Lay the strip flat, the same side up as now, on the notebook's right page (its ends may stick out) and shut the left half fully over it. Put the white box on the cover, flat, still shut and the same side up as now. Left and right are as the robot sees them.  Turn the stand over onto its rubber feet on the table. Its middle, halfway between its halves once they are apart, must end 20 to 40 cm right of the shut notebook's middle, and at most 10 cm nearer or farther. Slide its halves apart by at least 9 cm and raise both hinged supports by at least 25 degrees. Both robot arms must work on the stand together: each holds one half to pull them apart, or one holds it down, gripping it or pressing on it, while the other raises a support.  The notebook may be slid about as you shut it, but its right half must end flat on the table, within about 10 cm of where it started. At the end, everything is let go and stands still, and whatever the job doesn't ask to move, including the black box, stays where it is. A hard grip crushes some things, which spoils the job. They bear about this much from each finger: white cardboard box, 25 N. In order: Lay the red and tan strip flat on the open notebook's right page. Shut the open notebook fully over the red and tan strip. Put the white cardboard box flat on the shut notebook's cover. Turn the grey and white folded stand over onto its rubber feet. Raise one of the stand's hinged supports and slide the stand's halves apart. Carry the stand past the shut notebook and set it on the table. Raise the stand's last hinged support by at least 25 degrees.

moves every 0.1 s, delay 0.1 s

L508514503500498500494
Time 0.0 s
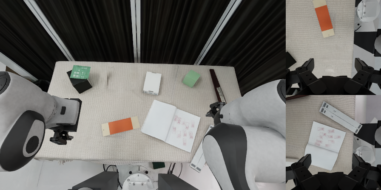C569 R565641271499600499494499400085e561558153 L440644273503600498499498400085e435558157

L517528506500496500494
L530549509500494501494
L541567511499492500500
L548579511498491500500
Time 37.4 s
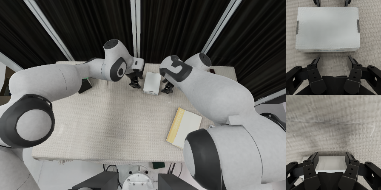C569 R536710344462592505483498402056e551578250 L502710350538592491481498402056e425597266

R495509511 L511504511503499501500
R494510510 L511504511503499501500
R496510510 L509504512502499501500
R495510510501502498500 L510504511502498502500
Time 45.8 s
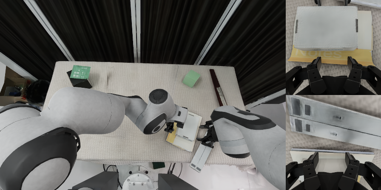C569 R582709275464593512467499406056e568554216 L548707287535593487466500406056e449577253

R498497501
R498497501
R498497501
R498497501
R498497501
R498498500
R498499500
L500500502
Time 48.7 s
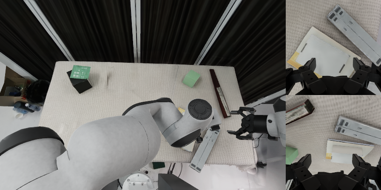C569 R611681286446581521473507404085e577554210 L570689276524597498523492403078e467568234

R585496534507488513500 L547509491497459515500
R584494536509489513500 L549514493497459515500
R584493537510489514500 L546519496497462514500
R584492538510489514500 L543523499498466513500
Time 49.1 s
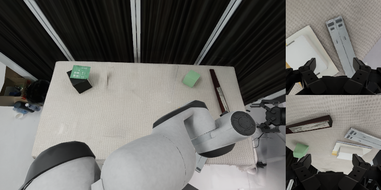C569 R633674293435573520481509402085e589564226 L585686268511599500563493423078e480571227

R583491537511489515500 L532531505499475510500
R578493536511490514500 L522538510500482508500
R560499527509491511500 L510535514501489506500
R551502523508492509500 L501540516502494505500
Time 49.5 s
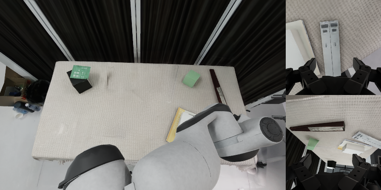C569 R655667302425563520486515402085e608582235 L596689264504600498581496441078e490579227

R543501521507493509500 L497543516502497504500
R532500518506494507500 L495536514502498504500
R522503512505495505500 L497529513503499503500
R513506506504496503500 L499521512503499502500
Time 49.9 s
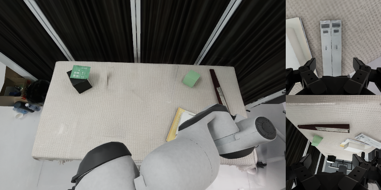C569 R667666307420557519489518402085e621600235 L596696265501600497583497444078e493584228

R506506504503497503500 L499516512504499502500
R502504504503498503500 L499514512504500502500
R502503503504499503500 L498515512504500502500
R502503502504499504500 L498515510503500502500
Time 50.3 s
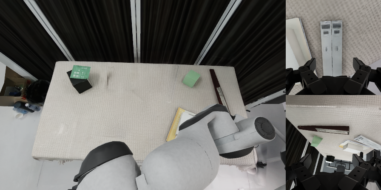C569 R668666308420557517492518402085e625607235 L596698266501600498583498444078e494585229

R503504500503500503500 L499512507
R503503500502500502500 L500507505
R502502500 L501502503
L500498501
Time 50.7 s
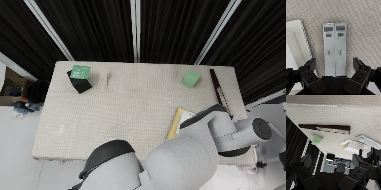C569 R669668308418554519491520402085e626611234 L596702268499600500583501444078e495588230

R499497502 L499496500
R498497502 L498496499
R499498501 L498497499
L497498499
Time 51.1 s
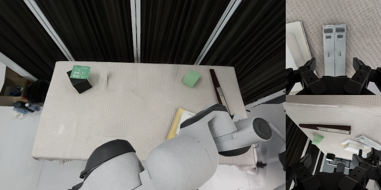C569 R669667308418554519491521403085e627612234 L597702268499600500583501444078e495588230

L497498499
L497498498
L498498498
L498498498
L497499497
L497499497
L497500497
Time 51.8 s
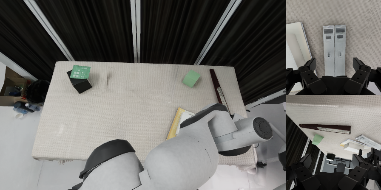C569 R669667308418554519491520403085e627612234 L597701268500600500583501444078e495588230

L497500498
L497500499
L498500500
hold
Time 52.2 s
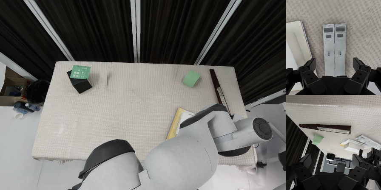C569 R669667308418554519491520402085e627612234 L596701268499600500583501444078e495588230

hold
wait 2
L501510500
L502520500
L503529501
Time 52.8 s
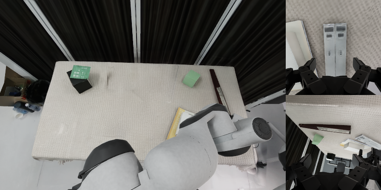C569 R669667308418554519491520402085e627612234 L596701268499600500583501444078e495588230

L505537502500499499500
L508537504
L508533505
L508523507
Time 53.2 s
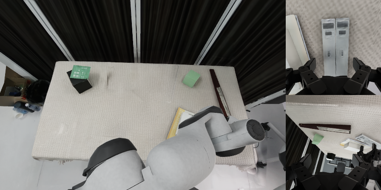C569 R669667308418554519491520402085e627611234 L594710266498600498583500444078e496591231

L509513508
L510507508
L510504508502499498500
L510504508502499498500
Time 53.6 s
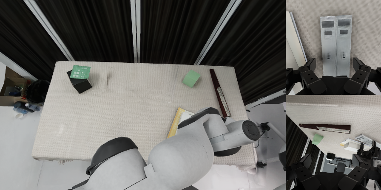C569 R669667308418554519491520402085e627611234 L594712266498600498583500444078e497592232

L510504508
L509505507
L507505505
L505505502
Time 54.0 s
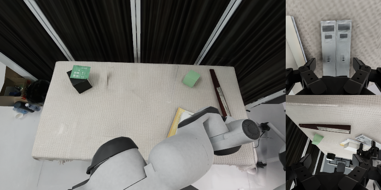C569 R669667308418554519491520402085e627611234 L595712268500600499584500445078e497593232

L504504500
L502502499
hold
L499498500
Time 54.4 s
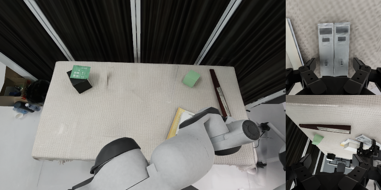C569 R669667308418554519491520402085e627611234 L597714268500600499584500445078e499595232

L498498501
L498498501
L498498500
L498498499
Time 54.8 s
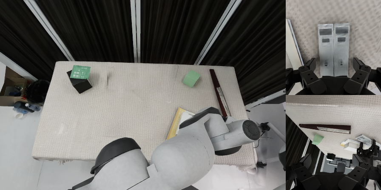C569 R669667308418554519491520402085e627611234 L597714268500600500584500445078e499595232

L498498499
L498498499
L498498499
R487499499501499501500 L498498499500500500460
R475497499502498503500 L498498499500500500460
R460495499503497505500 L498498499500500501460
R451492498503497506500 L498499499500500501460
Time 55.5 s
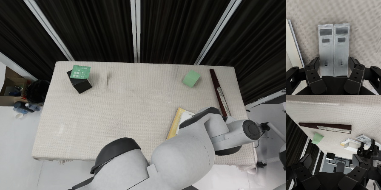C569 R665667309417552519492522403085e624607236 L597713269500600500584500445056e499595232

R444490496503497506500 L497500498500500501460
R440488494503497507500 L497501498500500501460
R437488493504497507500 L498485499500500501460
R435488493504497507500 L498469499
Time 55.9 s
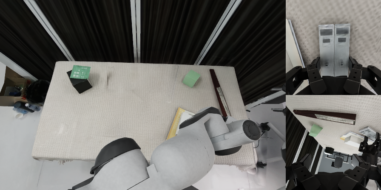C569 R652666310413547517495525403085e617596238 L597713268500600500584500445056e498594231

R434489493504496507500 L495447501498498499490
R434490494504496508500 L492429503496496496490
R435490495504496508500 L480434507489491491490
R436490495504497507500 L468445510483486486490
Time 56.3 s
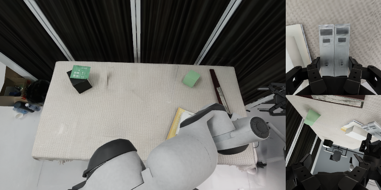C569 R633663309409539515497529404085e608585237 L597701271501600500585499447056e495588231

R437490496504497507500 L455462516477482481490
R438488497505497507500 L448474521475479477490
R438487498505497507500 L447480524474477475490
R438487500505498507500 L448480524475476475490
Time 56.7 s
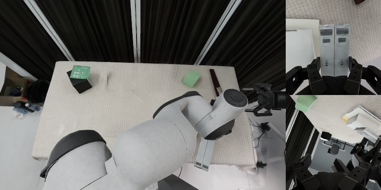C569 R615661308406531511500533405085e602578236 L586688277520596481591475467056e480577235

R439487501505499507500 L451477522476476475490
R439486503505499508500 L455473522477475475490
R440485504506500508500 L458471523477475475490
R440485505506500509500 L459470525477475475490
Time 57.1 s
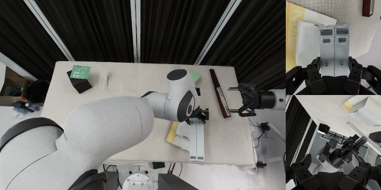C569 R596659306403524507503536407085e596572234 L569683286548581466586449501056e463571241

R441486505506500508500 L459469525477475474490
R441486505505500508500 L459468527477475474490
R441486506505499508500 L459467528477475474490
R441485506505499508500 L459466529477474474490
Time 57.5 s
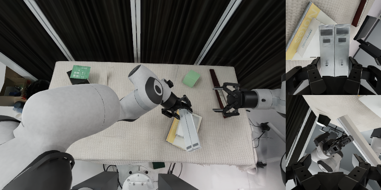C569 R576657306401515503503542409085e590568232 L553676295577554466564435541056e448568243

R443485507505499508500 L460465531477474473490
R444485507505500508500 L460465532478473473490
R448486507505500508500 L460465533478473474490
R450486506505500507500 L460466535479473474490
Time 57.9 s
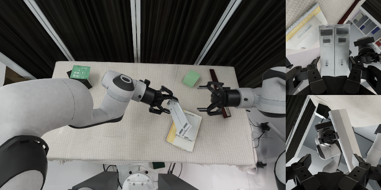C569 R561655306400508500504545411085e586566232 L540670302592530476538437568056e438568244

R455486506504501507500 L465468533481476476490
R459487507504501506500 L468471531483478478490
R459488508503502504500 L481478524489484484490
R458490508502502503500 L493484518494490489490
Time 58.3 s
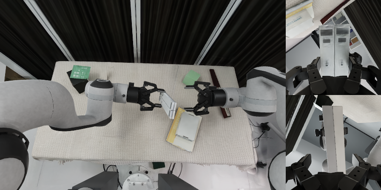C569 R546653305400502497504549413085e582565232 L528664309599508493510447585056e430568244

R457490508501503502500 L501487514498493493490
R456491508501503501500 L505488513499495494490
R461491508501503501500 L506488513499495494490
R466490508501503501500 L505488513500495494490
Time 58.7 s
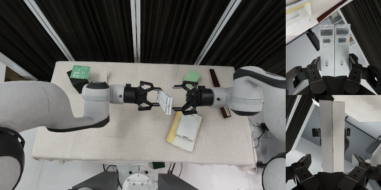C569 R534653305400501497503549413085e578563232 L526663310600504497505450587056e428568244

R479490508501503501500 L504491511500496495490
R490490509501504501500 L502494508501498497490
R497491509501504501500 L501497507
R500491510500504501500 L500499506
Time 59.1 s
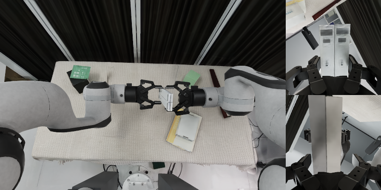C569 R527653304400502496504550413085e575562231 L527660312600501500501451587056e428568244

R500491510500504502500 L500499504
R500491510500503502500 L500500503
R500492508
R500494505
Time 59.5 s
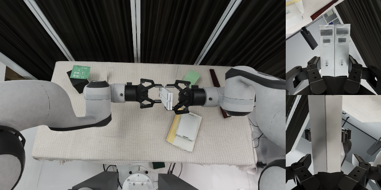C569 R527652306400501499502550414085e575562230 L527660313600500500500450587056e428569244

R500496504
R500497502
R501499502
hold
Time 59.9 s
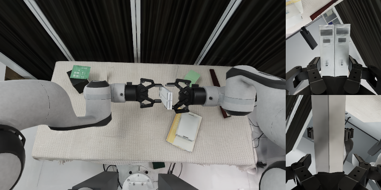C569 R527651307400500499501551414085e575562230 L527660314600500500499450587056e428569245

hold
hold
hold
hold
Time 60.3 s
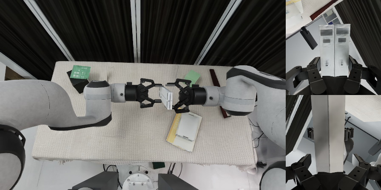C569 R527651307400500499501550413085e575562230 L527660314600500500499450587056e428569245

R500500501500500500460
R500501500500500500460
R500501500500500500460
R500501500500500500460
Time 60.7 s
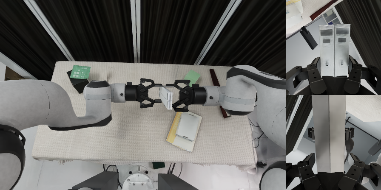C569 R527651307400500500500550413056e575562230 L527660313600500500499450587056e428569245

R499502498500499500460
R499502498500499500460
R499502498500499500460
R499502498
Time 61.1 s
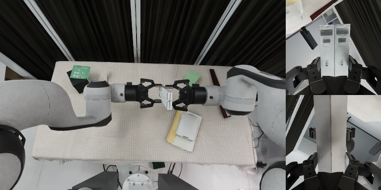C569 R527651307400500500500550413056e575562230 L527660313600500500499450587056e428569245

R499502498
R499502498
R499502498
R499502498
R499502498
R499502498
R499502498
R499502498
R499502498
R499502498
R499502498
R499502498
R499502498
R500501498
R500501498
R500501498
L500499499500500500522
L500499499500500500522
L500499499500500500522
L500500500500500500517
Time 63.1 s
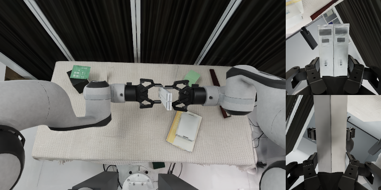C569 R526652306400501498502549413056e575562230 L527660313600500500500450586073e428569244

R503497504 L499502500499500500505
R504496505501503500490 L500503501
R504495505501503500490 L500503501
R504495505501503500490 L500503501
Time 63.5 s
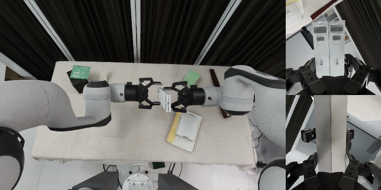C569 R526652306400501497503549413056e575562230 L527660313600500500500450587078e428568244

R504495505 L500503501
R503495505 L500503501
R501495504 L500503501
R500495504 L500503501
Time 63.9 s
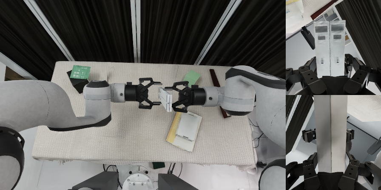C569 R527652306400501498502549413056e575562230 L527660313600500500500450587078e428568244

R499495504 L500503501
R499496502 L500503501
R499497501 L485502500
R498498500 L471502500
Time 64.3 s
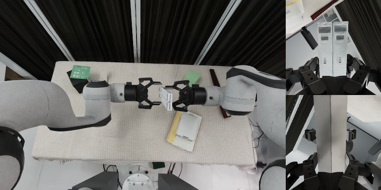C569 R527651307400500499501550413056e575562230 L526660313600500500500450587078e427568244

R498499499 L450502498504502500500
R498500499 L434502496508504501500
R495510498498502493490 L436502494517509503500
R491520497495504485490 L446502492526514504500
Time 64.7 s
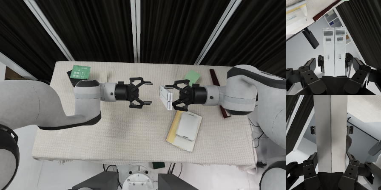C569 R527651308400501500501550414056e575561229 L513662314600500498502447585078e424569244

R486531495492506475490 L458502492534519506500
R482536492490508468490 L466502495539522506500
R480538489489508463490 L468503497541523506500
R480538487489509462490 L466505499542524506500
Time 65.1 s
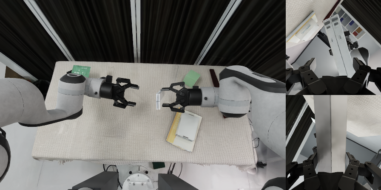C569 R525662309404526507505544410056e570558224 L498664310598509481519424562078e420569243

R481539486488509461490 L464507499543524506500
R483541486488509461490 L463507499543525506500
R485543487488508461490 L462507498543525505500
R486544489488507461490 L462505497542525506500
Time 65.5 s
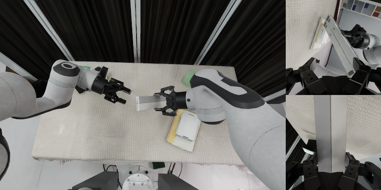C569 R519675307423563513509530405056e562554214 L487667309590527466535408519078e419569242

R487544491489507462490 L461504496542525506500
R487543494489507463490 L461504496543525507500
R489533498493505474490 L472501498532517506500
R489535501493504477490 L471502498532517506500
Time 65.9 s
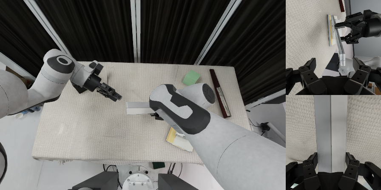C569 R515686303455589510508515401056e556553213 L476670309579546460538412473078e421566240

R494532504495503482490 L480503496523512505500
R494536504493504479490 L474507493528515506500
R494532506495503482490 L480506493521511505500
R491536507494504479490 L473507492527514506500
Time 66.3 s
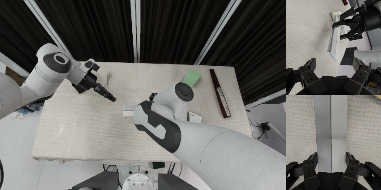C569 R513693301475597506505507400056e553555217 L470670309572558463535423447078e423563235

R489541508494504477490 L467507491533518507500
R490546509495504481490 L460508491539521508500
R492550508495502486490 L457507489542523509500
R498549510496500491490 L456506488542523510500
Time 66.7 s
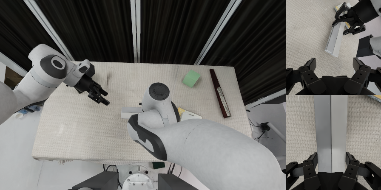C569 R510701300494600502500502400056e548558223 L462673310564571472527445421078e426559229

R503546511497499493490 L457506486542523511500
R504534513499498495490 L461506487538521510500
R503523512500498496490 L466504488535519508500
R501515511501498497490 L478501490524512505500
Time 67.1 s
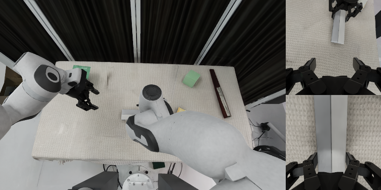C569 R510711300498600499499499400056e544563230 L450676308553584490508483402078e431554219

R500510509501498497490 L488499493515506503500
R500509508501498497490 L495498496508502502500
R500510508501498497490 L499497499506500501500
R500510507501498497490 L500497500505500501500
